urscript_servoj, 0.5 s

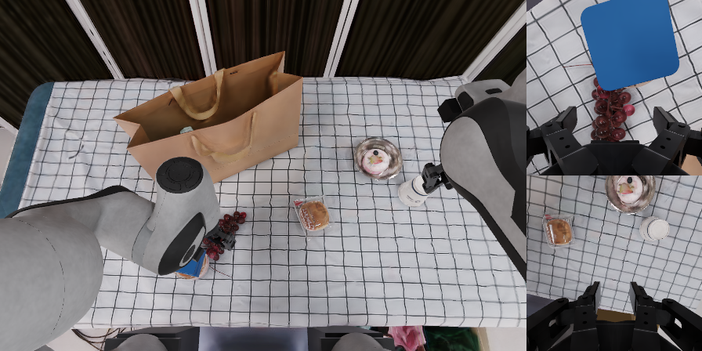R joints 1 -35 -17 -149 -10 112 -65, 336 -357 310, -5 2 -100, 20 -98 -3, 34. L joints -30 -7 4 -166 -2 153 138, 286 100 86, -9 2 -100, 48 88 -3, 85. Camera 131 -28 860, 37 -1 -93, -1 -100 0
servoj([0.0212, -0.6079, -0.2911, -2.5932, -0.1755, 1.9498, -1.1341]) # right
rq_move(152) # right
servoj([-0.5288, -0.1272, 0.0615, -2.8962, -0.0348, 2.6780, 2.4152]) # left
rq_move(1) # left

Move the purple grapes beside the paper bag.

servoj([0.0263, -0.6015, -0.2914, -2.5877, -0.1737, 1.9487, -1.1319]) # right
servoj([-0.5369, -0.0574, 0.0343, -2.9222, 0.0201, 2.7758, 2.4139]) # left
rq_move(0) # left
